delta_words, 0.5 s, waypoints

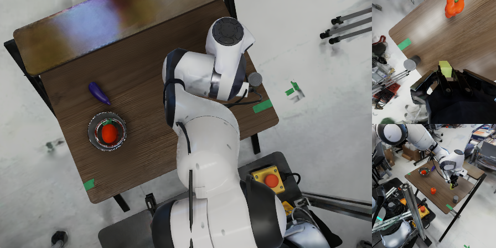R 91 1233 311, 0 100 0, -100 0 10, 30. Camera 1317, 0 99 13, 100 0 0

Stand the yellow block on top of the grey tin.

R right 1 up 5 near 1 tipaway 0 close 30
